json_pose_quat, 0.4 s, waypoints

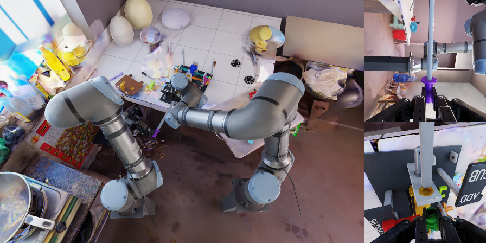R 616 12 128, 56 -3 -83, 44 85 27, 20. L 321 175 112, -50 -87 3, 1 2 100, 14. Camera -122 18 1068, 47 0 -89, -4 -100 -2
{"right": {"position": [0.616, 0.012, 0.128], "rotation": [0.287, 0.262, 0.919, 0.066], "gripper": 0.020}, "left": {"position": [0.321, 0.175, 0.112], "rotation": [0.692, 0.674, -0.180, -0.186], "gripper": 0.014}}

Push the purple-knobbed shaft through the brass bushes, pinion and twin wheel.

{"right": {"position": [0.617, 0.011, 0.119], "rotation": [0.286, 0.262, 0.919, 0.067], "gripper": 0.000}, "left": {"position": [0.328, 0.172, 0.112], "rotation": [0.692, 0.674, -0.181, -0.186], "gripper": 0.000}}
